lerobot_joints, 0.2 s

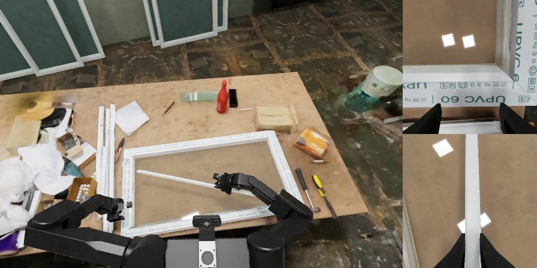R joints -38 39 57 -100 -52 29 50, 390 -74 143, 17 64 -75, 97 -24 2, 14. L joints -58 -105 12 99 34 -38 -5, 260 429 121, 4 -27 -96, -99 -13 0, 58. Camera -97 19 1361, 57 -1 -82, -3 -100 0
{"right_j1.pos": -38.5, "right_j2.pos": 39.2, "right_j3.pos": 56.7, "right_j4.pos": -99.6, "right_j5.pos": -51.8, "right_j6.pos": 28.8, "right_j7.pos": 49.5, "right_grip.pos": 14, "left_j1.pos": -57.8, "left_j2.pos": -104.6, "left_j3.pos": 11.8, "left_j4.pos": 98.6, "left_j5.pos": 34.3, "left_j6.pos": -37.9, "left_j7.pos": -5.3, "left_grip.pos": 58}

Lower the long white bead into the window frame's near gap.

{"right_j1.pos": -37.4, "right_j2.pos": 42.1, "right_j3.pos": 58.5, "right_j4.pos": -100.4, "right_j5.pos": -50.8, "right_j6.pos": 39.2, "right_j7.pos": 47.0, "right_grip.pos": 0, "left_j1.pos": -58.4, "left_j2.pos": -104.9, "left_j3.pos": 11.6, "left_j4.pos": 98.3, "left_j5.pos": 33.8, "left_j6.pos": -37.7, "left_j7.pos": -5.6, "left_grip.pos": 60}
